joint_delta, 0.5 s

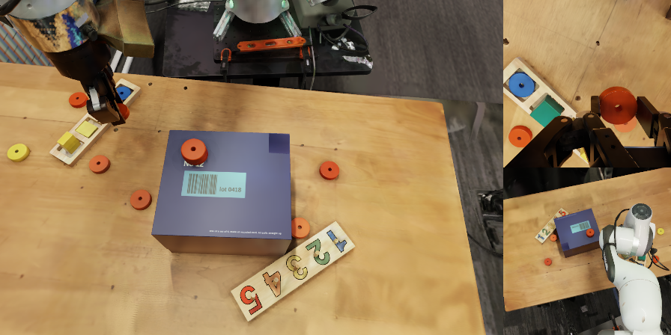R joints -12 9 -15 -119 3 128 45, 510 -254 108, -1 2 -100, 96 27 0, 36. Camera 847 -32 556, -45 1 -89, 2 100 1

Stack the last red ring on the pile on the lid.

R542465528563470408600464
